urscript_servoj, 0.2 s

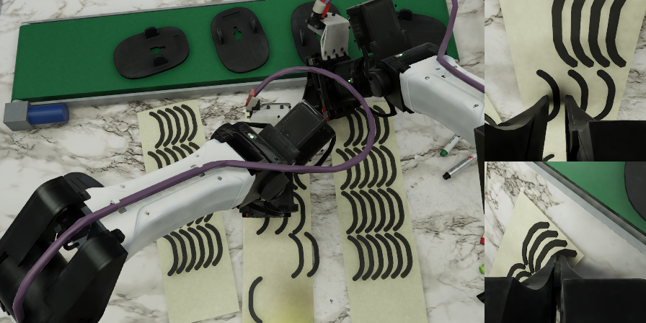R joints 24 132 93 -16 -37 9, 429 1 18, 18 74 -64, 50 -63 -59, 0. L joints -45 111 75 -42 -12 -46, 273 51 18, 29 2 -96, 2 -100 -1, 17. Camera 4 0 852, 38 10 -92, 4 -99 -9
servoj([0.4242, 2.3025, 1.6257, -0.2840, -0.6443, 0.1636]) # right
rq_move(255) # right
servoj([-0.7879, 1.9365, 1.3033, -0.7355, -0.2074, -0.8028]) # left
rq_move(204) # left

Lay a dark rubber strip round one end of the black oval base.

servoj([0.4285, 2.3090, 1.6255, -0.3024, -0.6226, 0.1648]) # right
servoj([-0.7807, 1.9517, 1.3010, -0.7364, -0.1949, -0.8071]) # left
rq_move(201) # left
